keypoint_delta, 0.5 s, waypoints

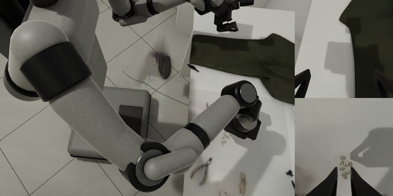R 285 696 153, 0 100 -1, 89 0 -46, 18. L 340 630 572, 78 63 6, -11 23 -97, 90. Base. Camera 739, 0 93 36, 100 0 0

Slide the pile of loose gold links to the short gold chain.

R499516499498500506503500497 L500500500501499505500501496
